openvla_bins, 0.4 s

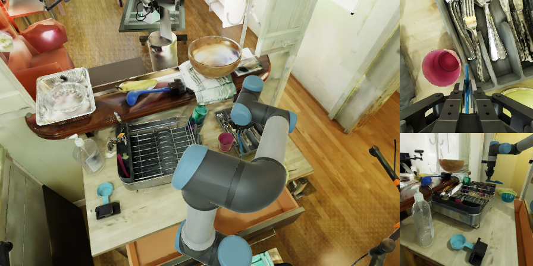R 184 -12 1142, -5 60 80, 100 1 6, 7. Camera 1069, 0 -60 -80

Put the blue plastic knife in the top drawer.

86 184 79 127 159 164 0
